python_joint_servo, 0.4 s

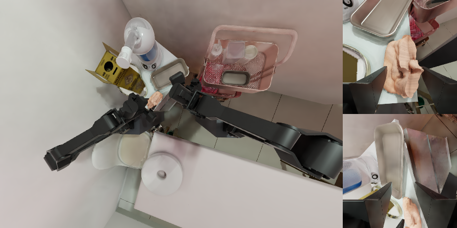R joints 62 84 44 -10 17 117, 216 -10 187, 54 39 -74, -67 -33 -67, 39. L joints -54 38 16 -29 -5 -11, 133 147 156, 43 -46 -78, -68 -73 6, 58. Camera 91 -37 709, -4 11 -99, 0 -99 -11
right.servo_j([1.087, 1.473, 0.764, -0.181, 0.300, 2.041])
right.gripper.move(0.039)
left.servo_j([-0.946, 0.663, 0.274, -0.509, -0.079, -0.192])
left.gripper.move(0.058)

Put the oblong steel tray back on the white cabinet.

left.servo_j([-0.950, 0.642, 0.427, -0.684, -0.081, -0.194])
left.gripper.move(0.086)
